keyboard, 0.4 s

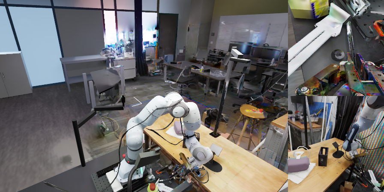R 203 1027 840, -80 57 -16, -20 -1 98, 14. Camera 1020, 0 40 92, 100 0 0

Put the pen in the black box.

> d1 r38 w1 i1 l1 x14
